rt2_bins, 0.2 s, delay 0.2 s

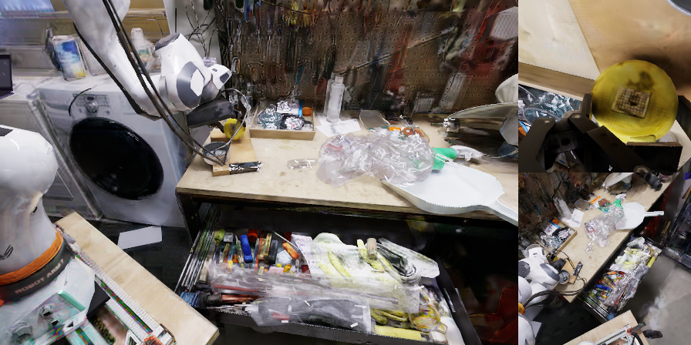R 602 25 65, 52 -7 -85, -41 85 -33, 77. Camera 22 -509 453, 64 48 -59, 59 -81 -2

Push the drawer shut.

0 128 128 128 128 128 128 147
